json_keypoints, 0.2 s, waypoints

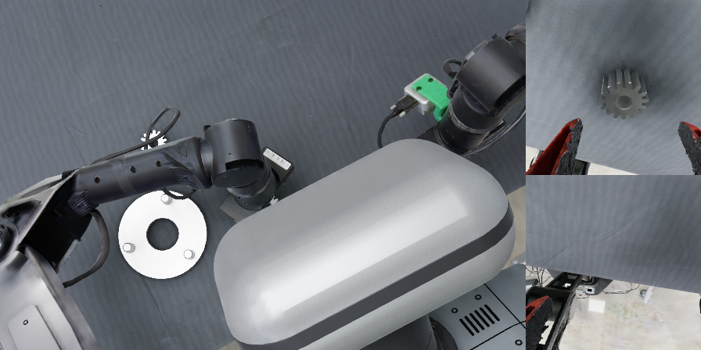R 180 -239 149, -15 6 -99, 11 -99 -7, 92. L 248 6 65, -17 -10 -98, 43 -90 1, 65. Camera 154 63 1029, 13 -7 -99, -47 -88 0
{"right": {"points": [198.5, -245.9, 267.0, 174.1, -183.4, 152.7, 186.8, -294.8, 144.4]}, "left": {"points": [268.6, 17.4, 182.2, 265.9, -32.5, 65.2, 229.3, 43.7, 64.1]}}

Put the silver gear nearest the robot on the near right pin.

{"left": {"points": [267.4, 16.2, 169.4, 261.3, -30.9, 52.0, 228.9, 43.4, 51.9]}}
